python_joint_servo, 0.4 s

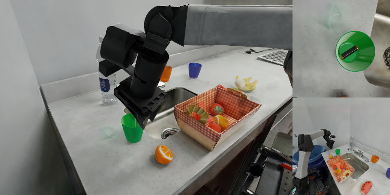R joints 39 123 123 -71 17 21, 367 257 139, 41 -3 -91, 23 -96 14, 33. Camera 87 469 418, 69 -51 -50, -59 -81 1
arm.servo_j([0.685, 2.152, 2.144, -1.246, 0.290, 0.375])
arm.gripper.move(0.033)

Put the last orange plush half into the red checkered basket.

arm.servo_j([0.691, 2.174, 2.165, -1.210, 0.308, 0.340])
arm.gripper.move(0.032)
